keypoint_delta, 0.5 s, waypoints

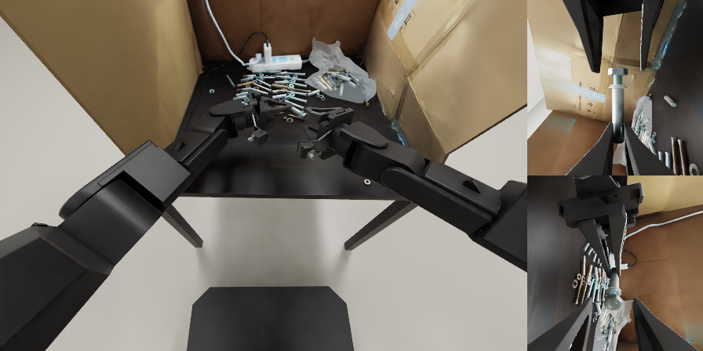R 105 404 385, -56 25 79, 3 -95 32, 40. L 61 421 436, 98 -7 21, 12 97 -21, 10. Base. Camera 555, 0 87 50, 100 0 0

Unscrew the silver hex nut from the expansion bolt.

R499498500455462479543535520 L501499499498491503500510500 B500499500
